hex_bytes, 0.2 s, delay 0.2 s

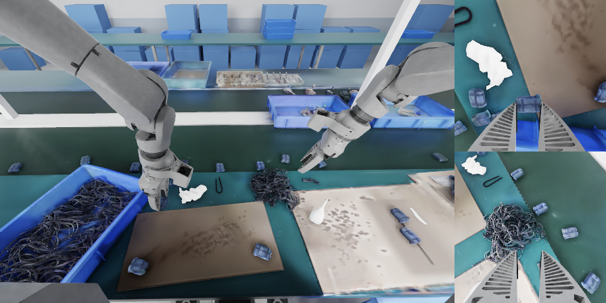R 281 484 468, -31 94 15, 44 0 90, 44. L -223 533 347, -20 98 4, -20 0 -98, 44. Base. Camera 596, 0 67 75, 100 0 0

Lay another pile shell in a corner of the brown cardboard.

8008008008008008009E07BE8D081B7F78057FBAD2800800800
